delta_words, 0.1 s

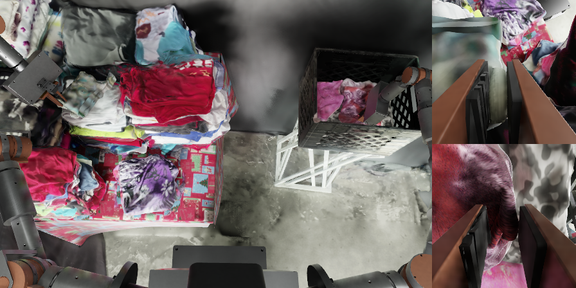R 591 1138 558, -10 100 -2, -33 -5 -94, 19. L -505 888 493, 39 88 -27, -45 -8 -89, 10. Camera 1268, 0 93 36, 100 0 0

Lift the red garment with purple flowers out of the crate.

R right 0 close 19 L right 0 tipaway 0 close 10
